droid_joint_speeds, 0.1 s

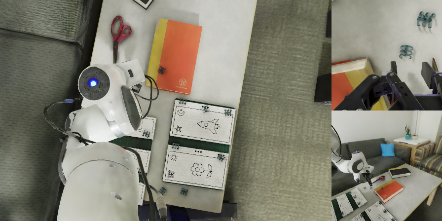R joints 29 89 -12 -66 9 162 45, 650 202 60, 17 -8 -98, 42 91 0, 42. Camera 506 109 965, 5 -5 -100, 0 -100 5

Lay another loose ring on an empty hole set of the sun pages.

[-0.02, 0.05, 0.01, 0.06, 0.00, 0.00, -0.02, 0.53]
